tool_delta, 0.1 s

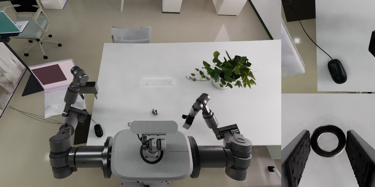R 367 1192 449, 1 100 0, 50 -1 87, 36. L -384 1040 600, -1 100 0, 100 1 3, 94. Camera 1249, 0 85 52, 100 0 0

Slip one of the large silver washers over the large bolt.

R527498477501501500464 L500500500
